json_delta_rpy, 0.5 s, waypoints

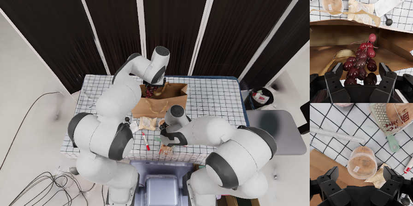R 352 -30 130, 20 9 -98, -62 78 -5, 85. L 531 78 321, 9 17 -98, -6 99 16, 68. Camera -95 27 1182, 50 3 -86, 4 -100 -1

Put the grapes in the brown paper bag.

{"left": {"position": {"x": -4.2, "y": 4.5, "z": -103.6}, "rotation": {"roll": 0.1, "pitch": -0.1, "yaw": 0.2}, "grip": 0.34}}
